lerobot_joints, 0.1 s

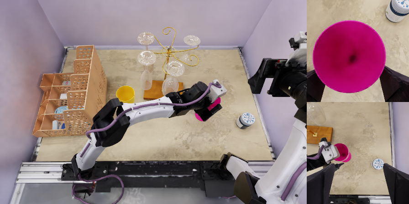R joints -27 61 104 -76 -23 -14, 216 -344 408, 86 0 -51, 0 -100 -1, 86. L joints -63 126 102 -9 -1 0, 274 -238 124, 37 -74 -56, -89 -45 0, 86. Camera -112 9 859, 48 0 -88, 0 -100 0
{"right_j1.pos": -27.2, "right_j2.pos": 61.2, "right_j3.pos": 104.0, "right_j4.pos": -75.9, "right_j5.pos": -23.3, "right_j6.pos": -13.8, "right_grip.pos": 99, "left_j1.pos": -63.4, "left_j2.pos": 126.1, "left_j3.pos": 101.7, "left_j4.pos": -9.2, "left_j5.pos": -0.6, "left_j6.pos": 0.4, "left_grip.pos": 99}

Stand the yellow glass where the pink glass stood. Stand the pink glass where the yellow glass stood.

{"right_j1.pos": -27.2, "right_j2.pos": 61.2, "right_j3.pos": 104.0, "right_j4.pos": -75.9, "right_j5.pos": -23.3, "right_j6.pos": -13.8, "right_grip.pos": 100, "left_j1.pos": -63.8, "left_j2.pos": 117.8, "left_j3.pos": 100.4, "left_j4.pos": -13.3, "left_j5.pos": -1.3, "left_j6.pos": -0.3, "left_grip.pos": 100}
